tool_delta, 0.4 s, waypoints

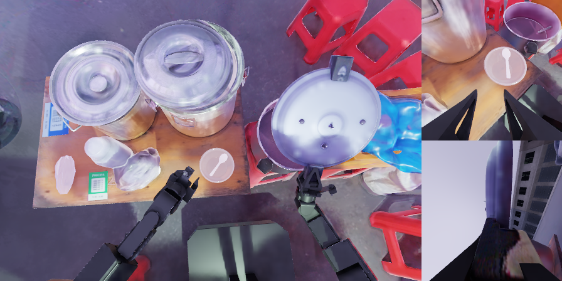R 365 895 108, 5 -64 76, 3 77 64, 29. L -79 926 84, 41 71 57, 81 0 -58, 48. Camera 1068, -1 97 23, 100 1 0

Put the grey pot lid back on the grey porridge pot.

R495565454455499500471 L500500500500500500501
